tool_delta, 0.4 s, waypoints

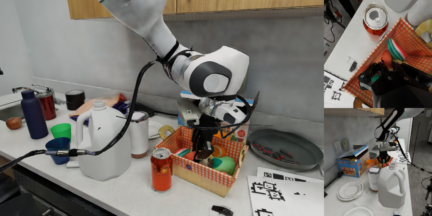R 102 380 506, -24 97 3, -9 -6 99, 26. Camera 448, 0 38 93, 100 1 0

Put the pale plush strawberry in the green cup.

R515500453502501500474
